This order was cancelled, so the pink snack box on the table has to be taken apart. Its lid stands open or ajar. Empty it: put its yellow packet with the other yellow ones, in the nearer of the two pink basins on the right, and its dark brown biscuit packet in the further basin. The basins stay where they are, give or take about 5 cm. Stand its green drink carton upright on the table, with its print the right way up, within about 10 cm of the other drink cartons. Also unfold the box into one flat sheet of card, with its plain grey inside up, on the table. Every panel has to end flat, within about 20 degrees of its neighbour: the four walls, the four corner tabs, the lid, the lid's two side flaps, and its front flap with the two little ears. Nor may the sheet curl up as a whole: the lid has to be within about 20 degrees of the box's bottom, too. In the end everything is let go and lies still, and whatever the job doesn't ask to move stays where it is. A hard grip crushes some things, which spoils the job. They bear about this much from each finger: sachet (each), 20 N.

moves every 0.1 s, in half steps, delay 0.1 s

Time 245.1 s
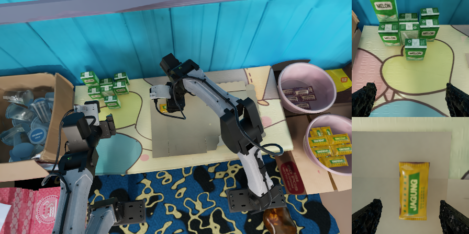C569 R491710341469595494490503599064 L430678320493567574599498512079

R494560509
R494552506
R494532506503500505495
R496520505502500503495
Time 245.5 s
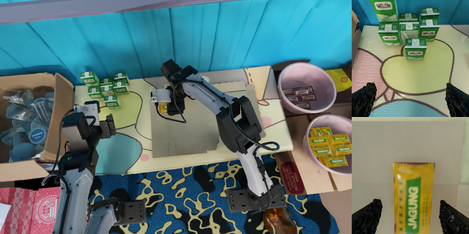C569 R491717341469595495490502599063 L430678320493567574599498512079

R497514502502500503495
R498514501501500502495
R498514501501500502495
R499514498501500502495
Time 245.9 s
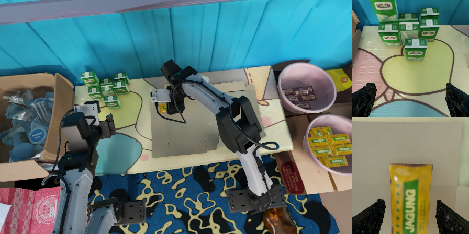C569 R490717342468595496490501599055 L430678320493567574599498512079

R501514497501500502495
R501510497500500500495
R499504498500500500495
R501504497500500500495
